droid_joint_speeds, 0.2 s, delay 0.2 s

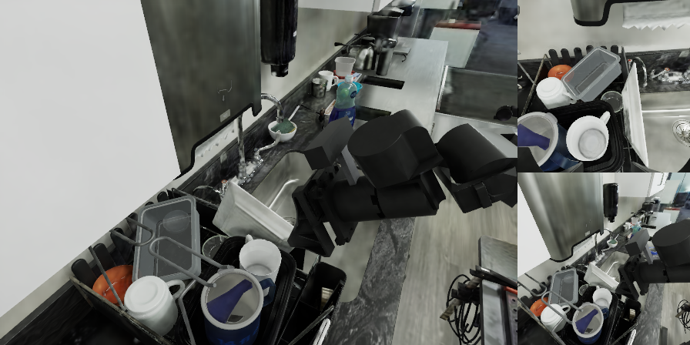R joints 27 120 129 -45 22 18, 515 200 428, 84 0 -55, -3 -100 -5, 52. Camera 420 497 784, 40 -68 -61, -87 -49 -2

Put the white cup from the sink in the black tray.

[0.00, 0.00, 0.00, 0.00, 0.00, 0.00, 0.30]
